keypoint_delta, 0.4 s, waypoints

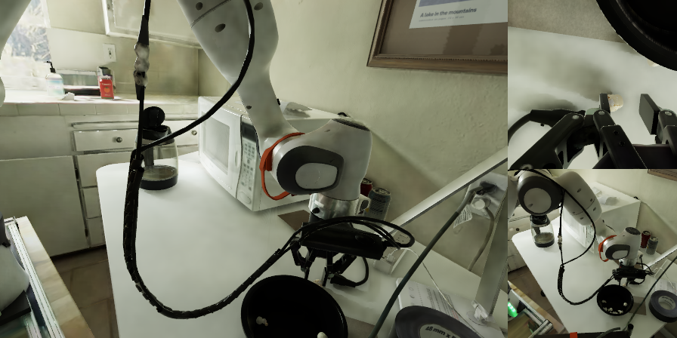R 174 419 445, 0 100 0, -99 0 17, 35. Camera 444, 3 36 93, 100 -9 0

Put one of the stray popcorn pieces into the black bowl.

R510511503489499501513500497
